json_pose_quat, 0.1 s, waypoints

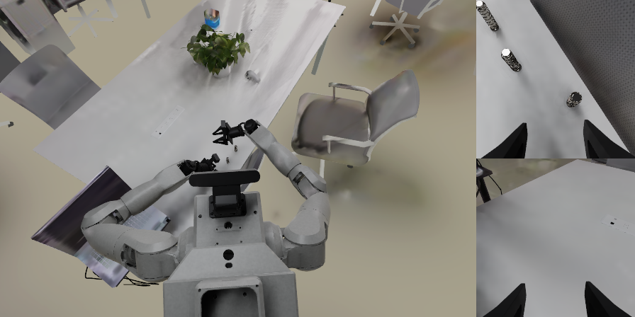R 642 68 224, -1 94 -33, 100 2 2, 47. L 498 73 123, 28 -60 -75, -90 -43 0, 46. Camera -122 -24 1362, 48 -2 -88, -7 -100 -2
{"right": {"position": [0.642, 0.068, 0.224], "rotation": [0.406, -0.567, -0.587, -0.412], "gripper": 0.047}, "left": {"position": [0.498, 0.073, 0.123], "rotation": [0.190, 0.791, -0.499, 0.299], "gripper": 0.046}}

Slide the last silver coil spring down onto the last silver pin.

{"done": true}
